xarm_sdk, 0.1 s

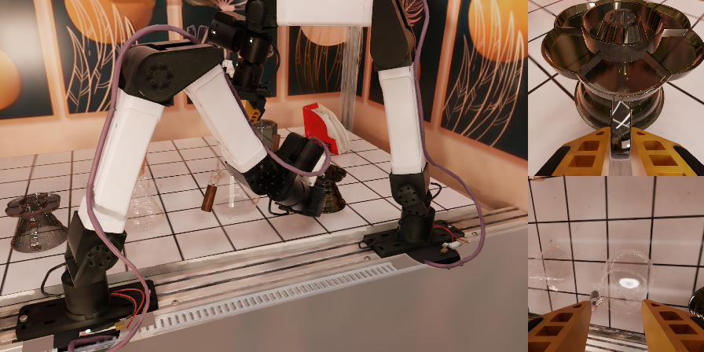R 289 -25 191, 20 22 -95, -1 -97 -22, 41. L 156 -153 34, 55 -64 -54, -76 -65 0, 13. Camera -615 256 467, 86 -33 -39, -36 -93 1
right.set_servo_cartesian([289.0, -24.9, 191.4, -166.8, -11.3, -3.0])
right.set_gripper_position(377)
left.set_servo_cartesian([156.0, -153.2, 33.8, 180.0, -57.4, -49.4])
left.set_gripper_position(116)

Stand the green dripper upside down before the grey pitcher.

right.set_servo_cartesian([275.0, 3.1, 159.1, -171.6, -1.5, -13.1])
right.set_gripper_position(385)
left.set_servo_cartesian([156.0, -153.4, 34.0, 180.0, -57.4, -49.3])
left.set_gripper_position(0)
